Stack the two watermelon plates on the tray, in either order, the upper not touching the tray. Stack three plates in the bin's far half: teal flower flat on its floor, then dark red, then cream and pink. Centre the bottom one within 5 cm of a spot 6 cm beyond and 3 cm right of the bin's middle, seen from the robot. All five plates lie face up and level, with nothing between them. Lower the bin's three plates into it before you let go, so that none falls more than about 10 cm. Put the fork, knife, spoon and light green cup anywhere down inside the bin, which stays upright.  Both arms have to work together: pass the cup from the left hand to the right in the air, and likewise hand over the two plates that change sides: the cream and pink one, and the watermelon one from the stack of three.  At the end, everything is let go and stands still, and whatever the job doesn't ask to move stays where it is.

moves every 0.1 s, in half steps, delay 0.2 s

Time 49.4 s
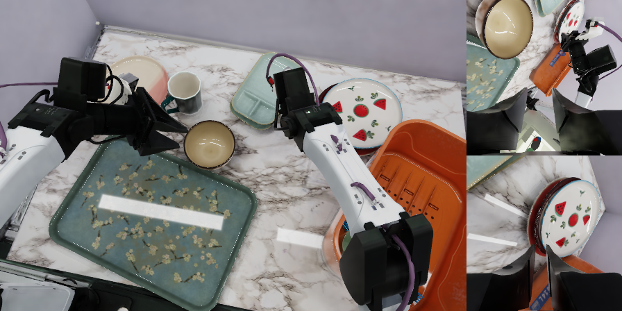C569 R553670338537574557572439533018 L472640316574561528549423541043

R521542510497496503500
R510530510498494502500
R506520509498494502500
R504514507500494500500
R503512505
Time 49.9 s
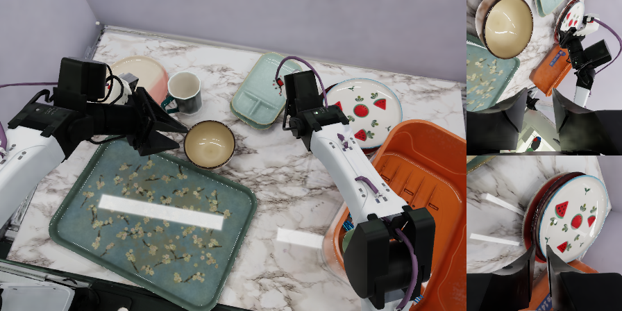C569 R557675339537575555573440532018 L472640316574561528549423541043

R505512503
R505510503
R504510501
R504506501
R502506500
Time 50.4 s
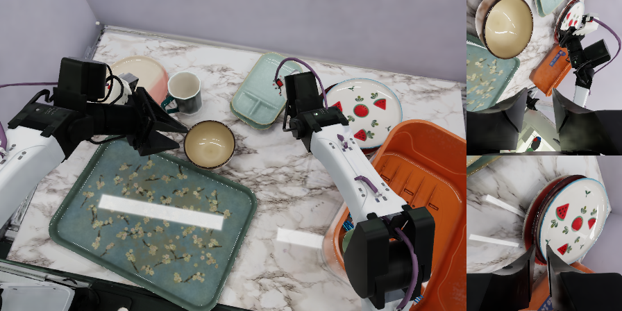C569 R557676340536574556573440533018 L472640316574561528549423541043

hold
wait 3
R504506501
R508512500
R513518503
R517524504
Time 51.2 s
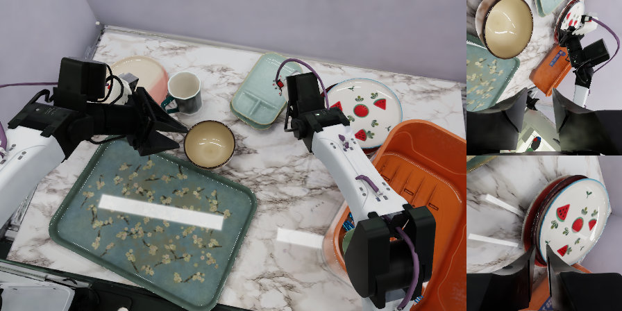C569 R558676340535575556572440534018 L472640316574561528549423541043

R519528504
R517532504
R513528503
R509526504
R509526502
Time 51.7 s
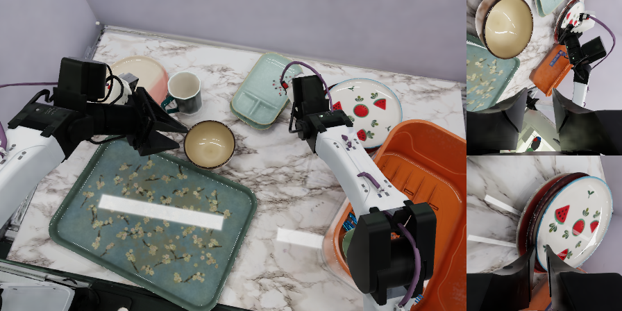C569 R561680341536574557572439533018 L472640316574561528549423541043

R511528502
R510528500
R508526498
R505526495494502501492
R502526491494502501492
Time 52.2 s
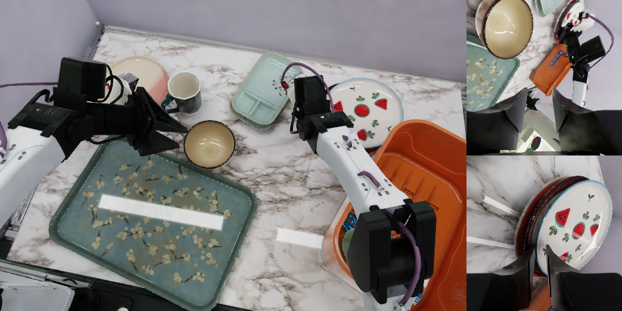C569 R562680343536573558572439534017 L472640316574561528549423541043

R502524491494502501485
R502518491496502501490
R502518491496502501492
R500520490496502501492
R500520490496502501492
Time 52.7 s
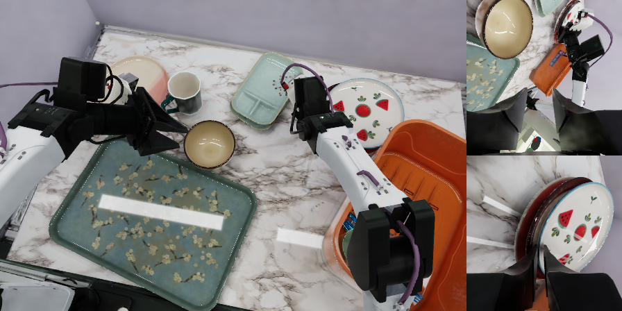C569 R562681343536573558571439534009 L472640316574561528548423541043

R500520490
R500518490495502503492
R500518490495502503492
R500518490495502503492
R502518489495502503492
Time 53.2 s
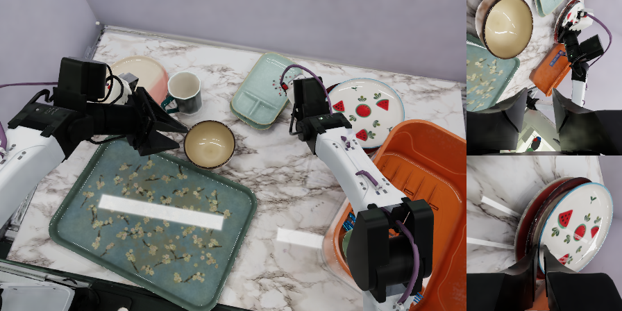C569 R562681343536572558570437534009 L472640316574561528548423541043

R500518490495502503492
R500516490495502503492
R500516490495502503492
R500516490495502503492
R500516490495502503492
R500516490495502503492
R500516490495502503492
R500516490495502503492
R500516490495502503492
R500502492495502503492
R501490494495502503492
R501476496495502503492
R500462498495502503492
R500450500
R501438504
R503444503
R503450503
R493452497
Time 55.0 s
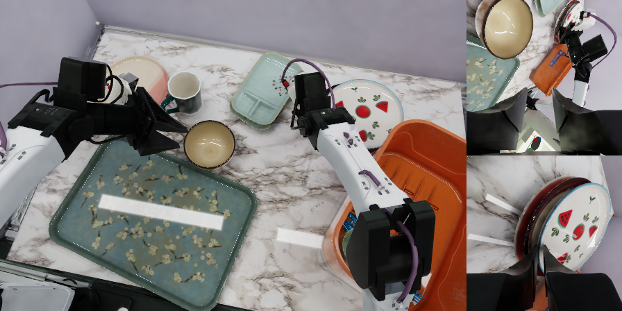C569 R562679343535575556573441535008 L472640316574561528548423541043

R482448494
R473444488
R463440482
R458436477
R449432474
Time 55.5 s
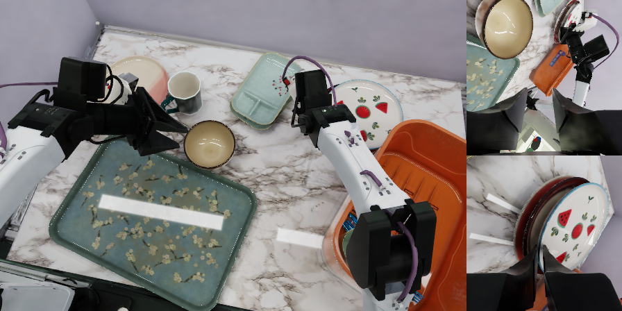C569 R562679342535576555573441534007 L472640316574561528548423541043

R445428473
R440426470506496499494
R446436477508496500494
R451448480509496502494
R457450483509498504495
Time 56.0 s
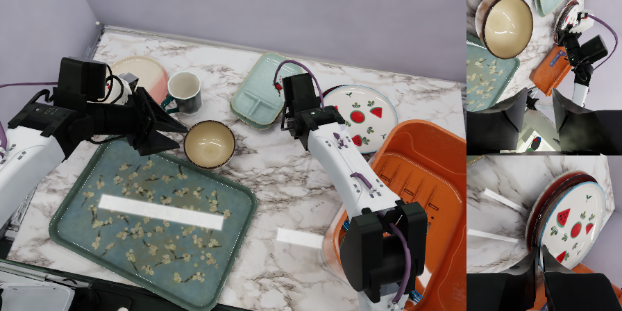C569 R557679339538576553572440535007 L472640316574561528548423541043

R460450486507496505495
R460450486505496505519
R460448484505496505519
R460450486501496512531
R456460487495494522517
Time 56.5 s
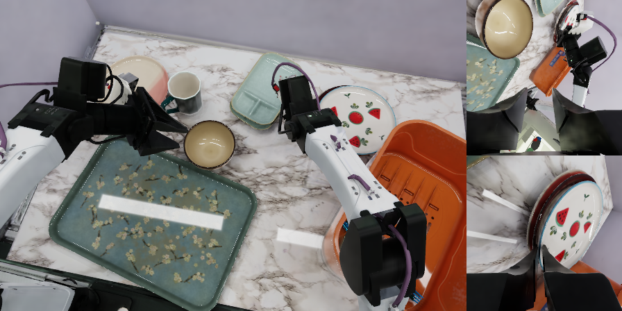C569 R557678338540574554571438533014 L472640316574561528548423541043

R454462488495492522512
R450468488494490520500
R453470490497490515500
R453470492497488513500
R455470492498488511500
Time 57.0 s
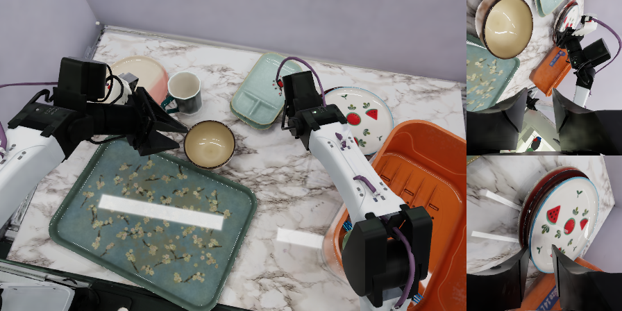C569 R557676338539576552574440531037 L472640316574561528548423541043

R455470492498488511500
R457470493498490511500
R460472497500490508500
R467472499503492505500
R481474506506494501500
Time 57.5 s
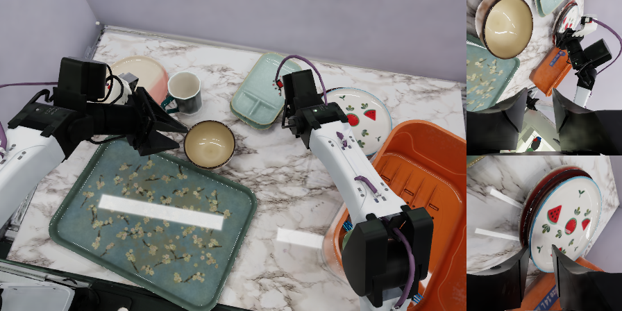C569 R555676336535579550576445535037 L472640316574561528548423541043

R518464518515504493500
R547460526516510490500
R555462527516512490500
R546468525516510488500
R531476520512506489500
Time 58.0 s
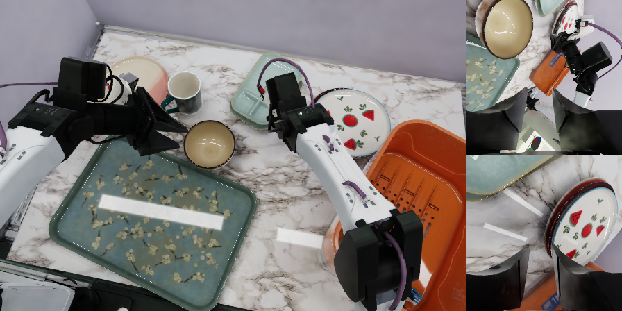C569 R545676333526583549576452543038 L472640316574561528548423541043

R509488512508502492500
R497498505
R494502501
R496506499
R495508497
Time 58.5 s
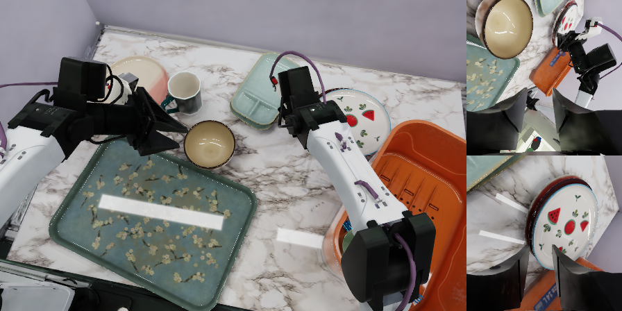C569 R552672337532578553576446535038 L472640316574561528548423541043

R495508495
R495508495
R495508495
R495508495
R495508495
R497508497
R497508497
R499508496
R499506496
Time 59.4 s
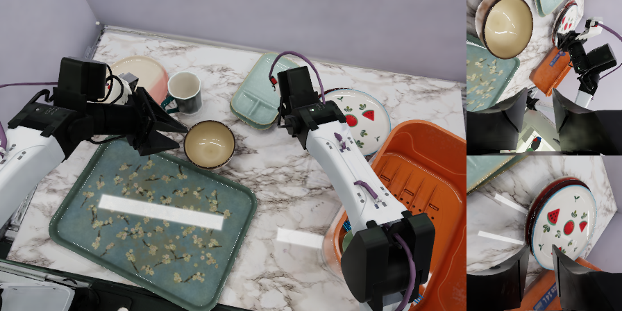C569 R551672337532578554576445535038 L472640316574561528548423541043

R499506496
hold
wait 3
R497482497498498500494
R494464493498498500494
R501458475497482503490
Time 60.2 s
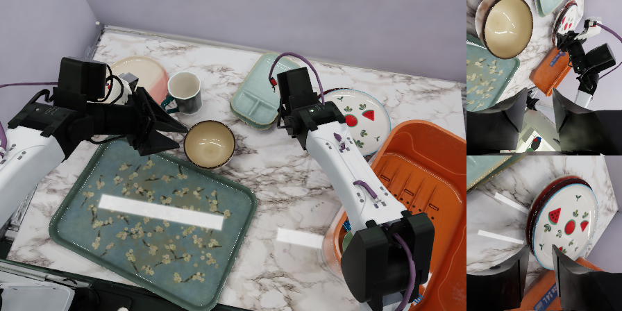C569 R551672336532578553576445535037 L472640316574561528548423541043

R506452462495464505494
R517460445493444508490
R524468443494428510494
R528484461496428511492
R531498475496432509500
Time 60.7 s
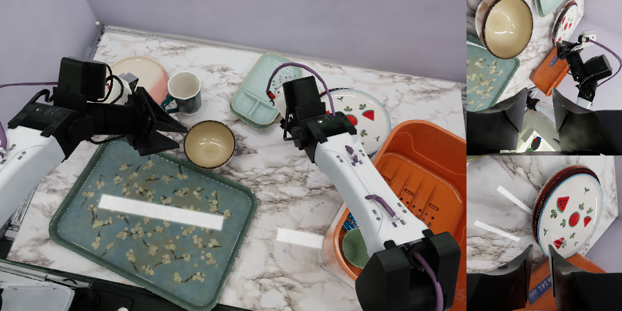C569 R551669326522583552569450552024 L472640316574561528548423541043

R520514500500448508500
R511526512501464506500
R503528522503478505500
R506526525505488505500
R509520523505494503500
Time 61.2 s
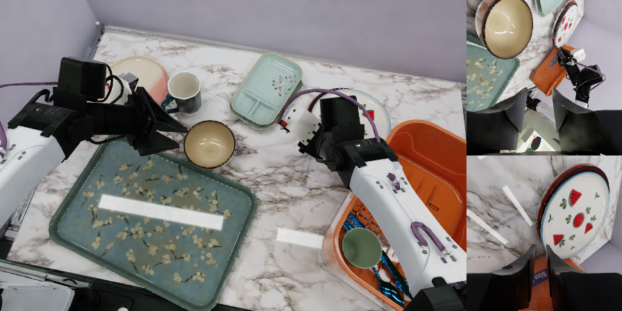C569 R557670320502586552552455573018 L472640316574561528548423541043

R512522516
R513520512
R510520510
R510522508
R510522508
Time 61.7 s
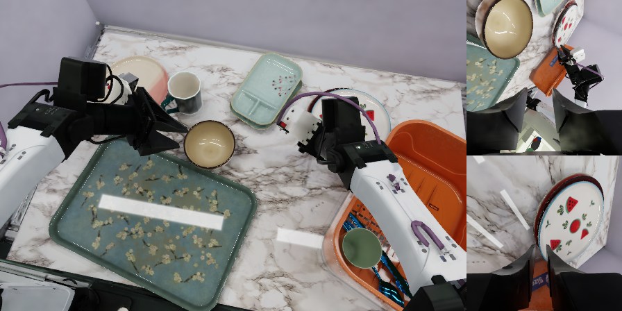C569 R556670322499584555549453573018 L472640316574561528548423541043

R510522506
R507520503
R502514502
R498506500
hold
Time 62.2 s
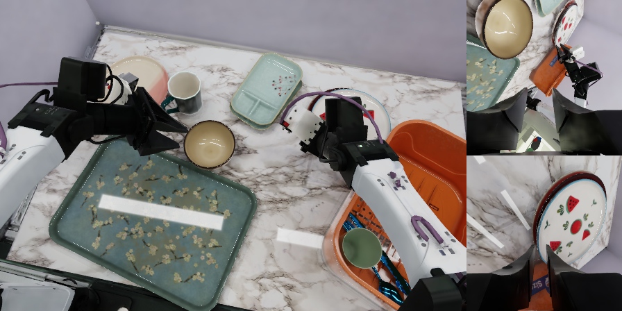C569 R558672323499584554550454573018 L472640316574561528548423541043

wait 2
R504502501
R508508500
R511514504
R513522505
R513530505
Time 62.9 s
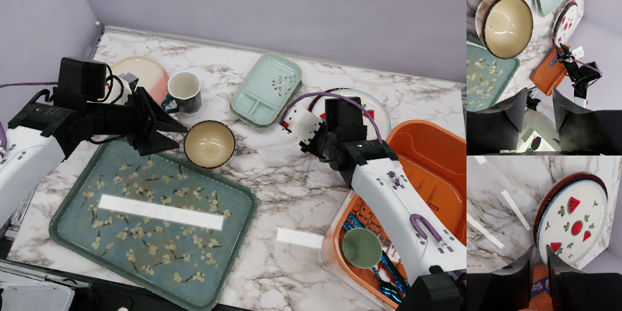C569 R558673323498584554549454574018 L472640316574561528548423541043

R511532506
R509526504
R507518503
R504510501
R502508500
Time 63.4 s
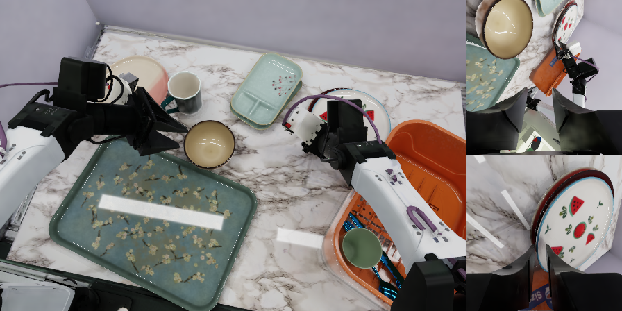C569 R560677324499584554550454574018 L472640316574561528548423541043

R502508500
R503508497
R501510494496500499492
R500512492496500499492
R500512490498500498484
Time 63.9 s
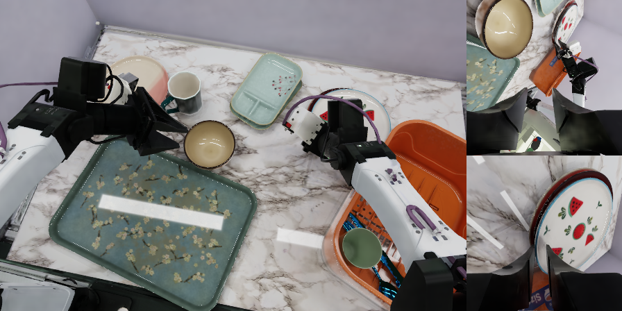C569 R560677325498584554549453573017 L472640316574561528548423541043

R500508492498500498489
R501508494500500498493
R502508491498502498493
R502508491498502498493
R502508491
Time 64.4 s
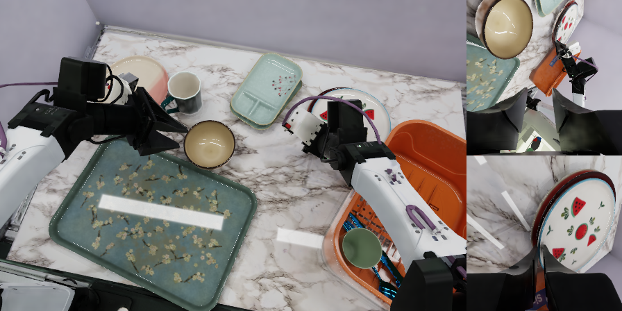C569 R559678325497584554549454574008 L472640316574561528548423541043

R502510491
R502508491
R502508491
R502508491
R500508492
R502508491
R502508491
R500508492
R502508491
R502508491
R502508491
R502508491
R502508491
R501496494
R501482496
R499468496
R497456495
R491450486
R485448479
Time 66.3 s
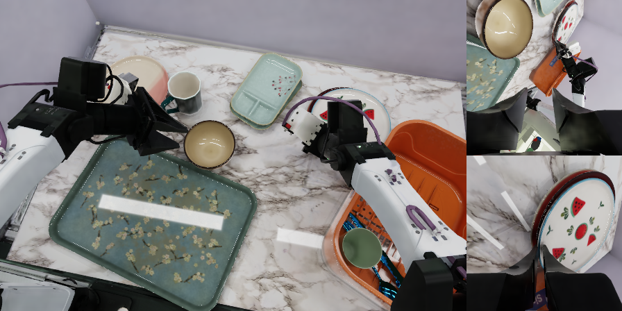C569 R559678325498584554549454574008 L472640316574561528548423541043

R479448470
R475446461
R473460461
R475478462500500500495
R481486471
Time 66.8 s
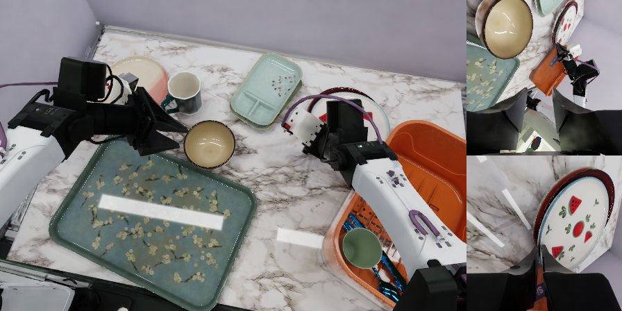C569 R559675322499585553549454574006 L472640316574561528548423541043

R482486475
R482486475497500503520
R482486475497500503520
R482486475500500498524
R484478483505500493509
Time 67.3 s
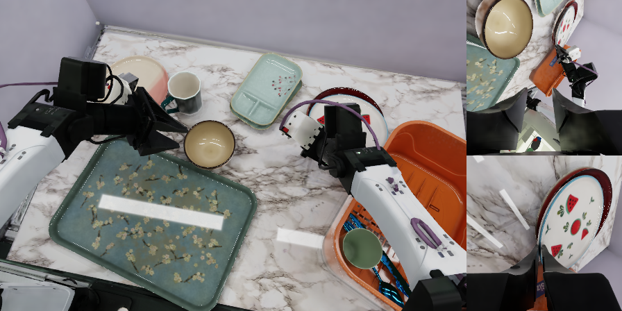C569 R558675321500584554549453574014 L472640316574561528548423541043

R490474490510500490512
R493474497513500487508
R496476501514500489505
R497474505513500493500
R497472505509500496500
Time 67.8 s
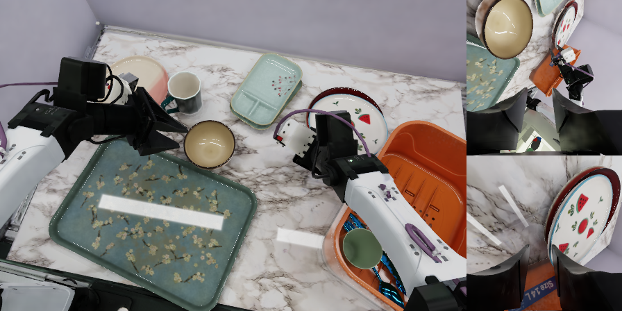C569 R556676317503584554546451574038 L472640316574561528548423541043

R497470505508500498500
R497470505508500498500
R497470505508500498500
R497472505508500498500
R499480504
R503492503
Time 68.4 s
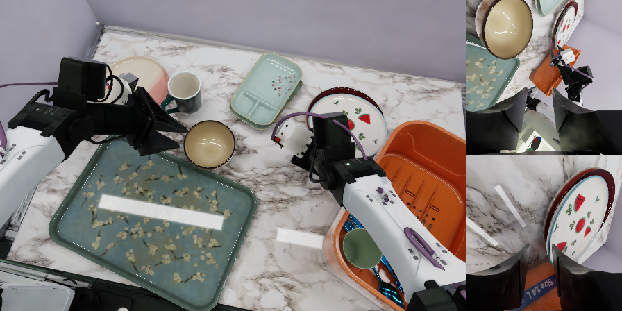C569 R555675318504583556545448573038 L472640316574561528548423541043

hold
hold
hold
hold
hold
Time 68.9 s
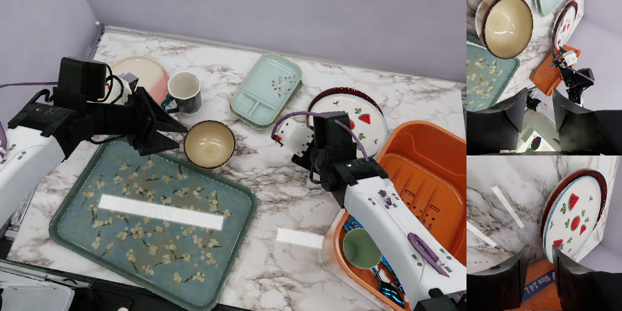C569 R556672318505581558545447572038 L472640316574561528548423541043

hold
R504506509504500499500
R510510516510500498500
R513516524514500497500
R520522526518498496500
R518520527514498497500
R520520526510500498500
R519514522
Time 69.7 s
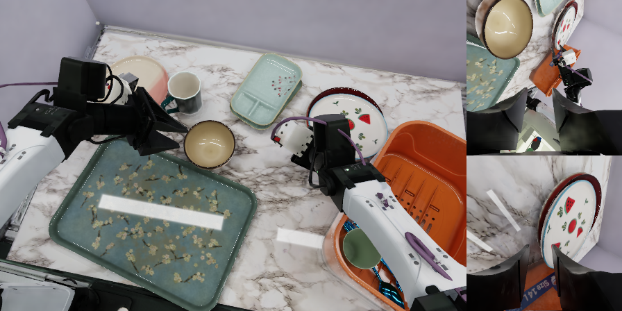C569 R556674320504578563544442569038 L472640316574561528548423541043

R518520516
R514526509498502498490
R512530508496502499490
R511530504496502499482
R511530502496502499488
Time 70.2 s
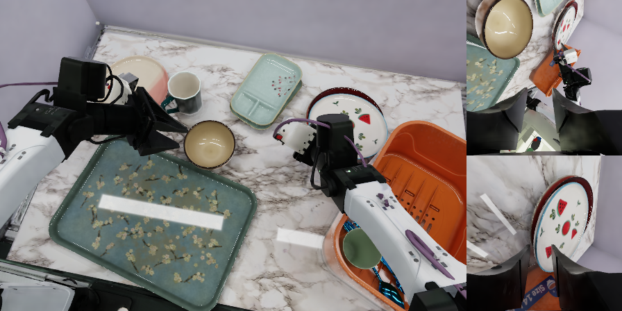C569 R557673323504574567543438566032 L472640316574561528548423541043

R510528500496502499485
R510530498496502499492
R510530498494502499485
R510528500496502499489
R509526502496502499495
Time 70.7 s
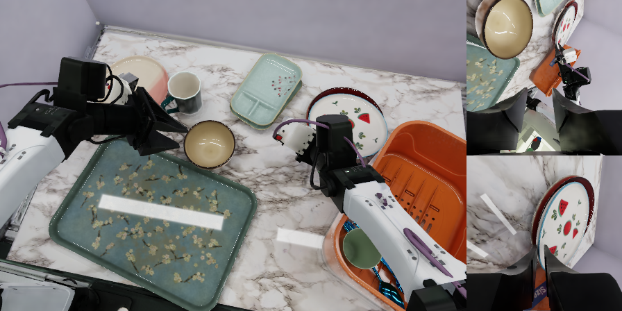C569 R557674323504574567543438566008 L472640316574561528548423541043

R509522502
R509522502
R508518500
R508516498
R505514495
